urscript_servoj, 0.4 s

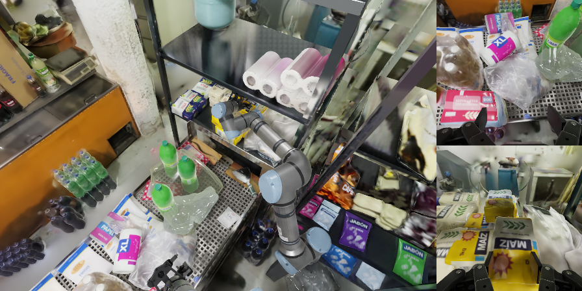R joints 69 -56 65 -135 -144 48, 713 -612 388, 3 -88 -47, -100 -3 0, 56. L joints 72 -127 112 -103 -81 -15, 374 313 418, 49 1 -87, -1 -100 -1, 88. Camera 178 274 1341, 38 -45 -81, -76 -65 0
servoj([1.2058, -0.9843, 1.1422, -2.3541, -2.5197, 0.8371]) # right
rq_move(91) # right
servoj([1.2548, -2.2144, 1.9542, -1.7990, -1.4129, -0.2683]) # left
rq_move(0) # left

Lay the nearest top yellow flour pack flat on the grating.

servoj([1.1780, -0.9239, 1.0446, -2.2824, -2.5532, 0.8530]) # right
rq_move(130) # right
